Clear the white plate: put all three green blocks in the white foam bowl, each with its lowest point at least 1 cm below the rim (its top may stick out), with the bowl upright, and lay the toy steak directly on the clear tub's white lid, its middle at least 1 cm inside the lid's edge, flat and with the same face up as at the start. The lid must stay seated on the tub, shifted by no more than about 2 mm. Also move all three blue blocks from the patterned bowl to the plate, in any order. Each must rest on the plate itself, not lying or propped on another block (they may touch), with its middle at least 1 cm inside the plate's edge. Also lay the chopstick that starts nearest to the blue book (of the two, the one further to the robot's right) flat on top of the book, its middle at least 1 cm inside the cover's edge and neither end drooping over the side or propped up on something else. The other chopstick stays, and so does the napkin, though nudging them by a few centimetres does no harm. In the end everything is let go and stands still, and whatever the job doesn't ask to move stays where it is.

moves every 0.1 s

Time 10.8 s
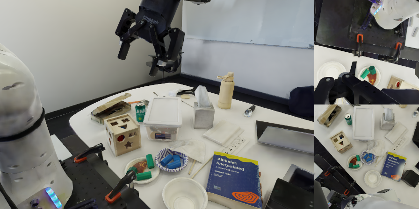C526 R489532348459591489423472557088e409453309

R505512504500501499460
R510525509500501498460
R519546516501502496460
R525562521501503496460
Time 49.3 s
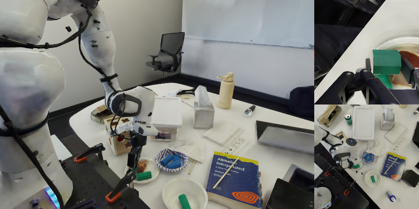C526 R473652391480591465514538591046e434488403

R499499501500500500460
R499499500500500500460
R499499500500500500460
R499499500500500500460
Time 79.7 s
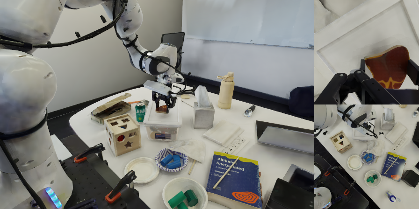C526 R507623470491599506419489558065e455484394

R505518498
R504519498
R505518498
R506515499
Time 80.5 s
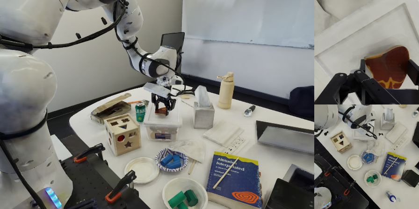C526 R506626469490599505419489558065e455486395

R507510501
R506507501
R504504501
R502501501
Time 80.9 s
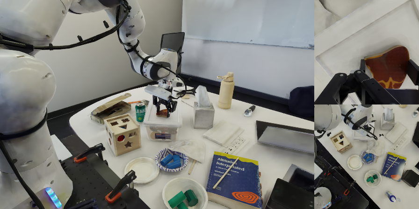C526 R508628469491599505420490559065e457487396

hold
R499498500
R499498500
R499499499
R499499499
R499499498
R499499498
R499499498
R499499498
R499499498
R499499498
R499499498
R499499498
R499499498
R499499498
R499499498
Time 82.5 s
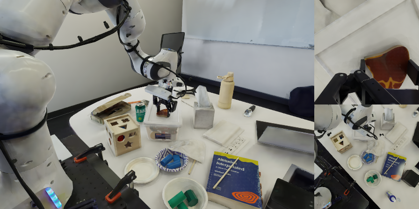C526 R508628469491599505420490559065e457488396

R499499499500500500514
R499499499500500500513
R499498499500500500513
R499498499500500500506
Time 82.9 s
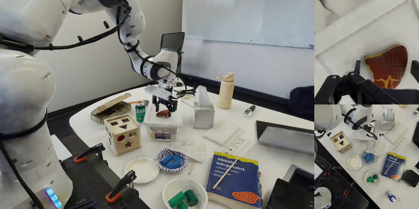C526 R508628469491599505420490559078e457488396

hold
hold
hold
hold
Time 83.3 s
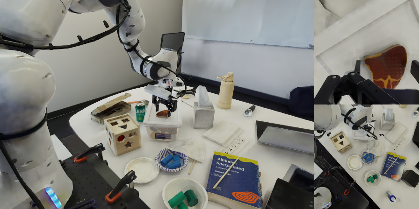C526 R508628469491599505420490559078e457487395

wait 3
R502487499
R503474497500501499500
R504471474499502498500
R502472450498503498500
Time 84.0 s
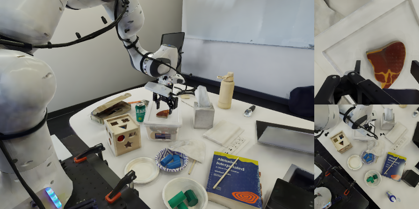C526 R510623467493600506420491560078e456483393

R501484427497503498460
R501495415498502498460
R500505410498501497462
R500511410499500498473
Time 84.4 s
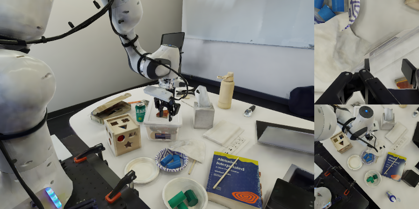C526 R511622443495600502423495563048e455474386

R500519414499500497483
R501525419500500497493
R501536435500501497500
R501545449501501498500
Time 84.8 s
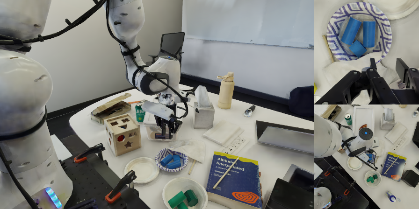C526 R511630418498600499424499565036e458472381

R501545472501501498500
R502545488
R503533500
R504522506
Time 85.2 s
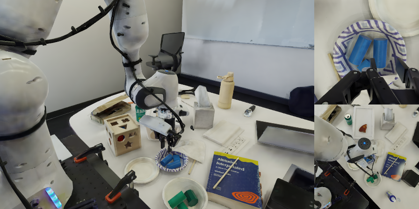C526 R510640410499600498425501566036e464477382

R507513510
R509508510
R509506510
R508507508
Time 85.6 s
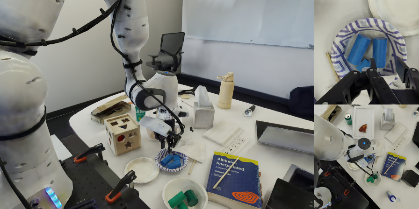C526 R510641412499600499425500566036e464478383

R506507506
R504507504
R502505502
R501502501
